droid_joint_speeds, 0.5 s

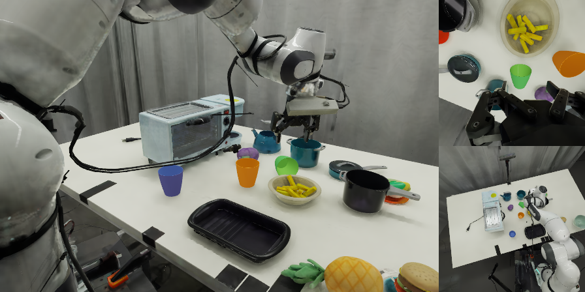R joints 13 40 -6 -84 17 131 -56, 745 138 146, 12 17 -98, -82 58 0, 87. Camera 33 -383 466, 58 73 -37, 78 -62 -1

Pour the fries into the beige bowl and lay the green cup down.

done
